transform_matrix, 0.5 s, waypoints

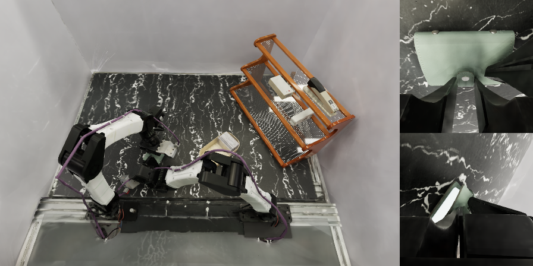R 216 181 32, 64 49 -59, 46 37 80, 0. L 260 175 34, -8 -14 -99, -92 39 2, 21. Camera -179 -40 931, 51 0 -86, 1 -100 1
right matrix: -0.617 0.462 0.637 0.216 0.787 0.372 0.493 0.181 -0.009 0.805 -0.593 0.032; gripper: 0.000
left matrix: -0.382 -0.921 -0.078 0.260 -0.910 0.389 -0.141 0.175 0.161 0.017 -0.987 0.034; gripper: 0.021

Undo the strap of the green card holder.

right matrix: -0.618 0.458 0.640 0.215 0.786 0.377 0.489 0.179 -0.017 0.805 -0.593 0.031
left matrix: -0.378 -0.921 -0.090 0.259 -0.909 0.388 -0.149 0.174 0.172 0.025 -0.985 0.034; gripper: 0.008
